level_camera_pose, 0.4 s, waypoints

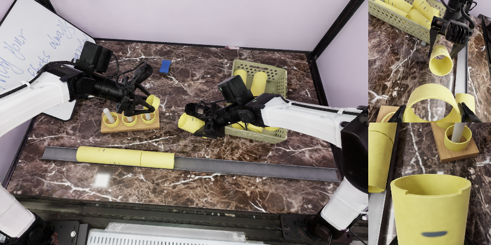R 57 646 315, -71 70 3, 8 5 100, 52. L -93 546 344, 84 55 0, 19 -30 -93, 51. Camera 724, 2 89 46, 100 -2 0
R514662329429570503508505600052 L477636336584555500519470407051

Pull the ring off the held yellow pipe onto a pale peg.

R519658307474597501508501600012 L451639339546589505535487407011
